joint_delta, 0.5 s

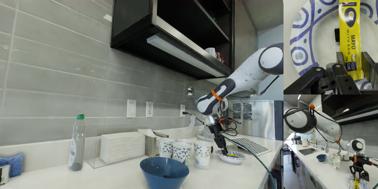R joints -30 36 -1 -87 -14 106 -31, 506 -375 44, -38 -7 -92, -12 99 -2, 24. Camera 221 560 277, 75 -66 9, -67 -74 6

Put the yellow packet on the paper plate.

R498512502521504502486476
